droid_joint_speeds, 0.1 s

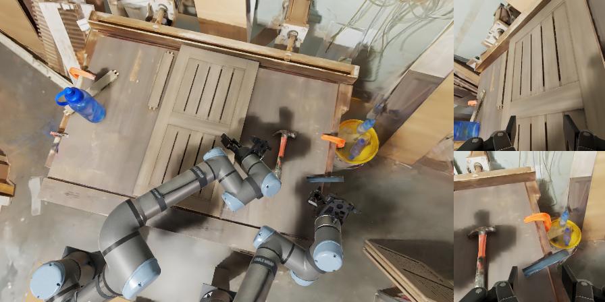R joints -108 -92 -124 -10 97 -6, 531 -578 254, 70 -10 -71, -15 -99 -1, 56. L joints -132 -143 -55 -73 147 -28, 664 -179 165, 56 62 -55, 1 -67 -74, 59. Camera 339 -254 1336, 23 6 -97, 25 -97 0

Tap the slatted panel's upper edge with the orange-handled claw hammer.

done
